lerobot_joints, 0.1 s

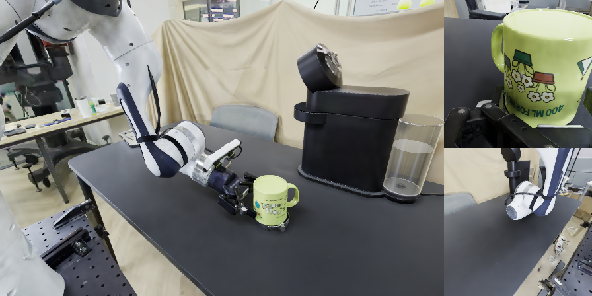R joints 35 51 -23 -121 -73 121 -16, 510 -139 40, 18 -95 -27, -98 -18 0, 84. Camera 101 -439 446, 61 67 -42, 72 -69 -7
{"j1.pos": 34.7, "j2.pos": 50.9, "j3.pos": -23.2, "j4.pos": -120.7, "j5.pos": -72.9, "j6.pos": 121.2, "j7.pos": -16.1, "grip.pos": 100}

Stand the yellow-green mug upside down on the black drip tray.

{"j1.pos": 34.8, "j2.pos": 49.8, "j3.pos": -23.4, "j4.pos": -121.4, "j5.pos": -73.0, "j6.pos": 121.3, "j7.pos": -16.4, "grip.pos": 100}
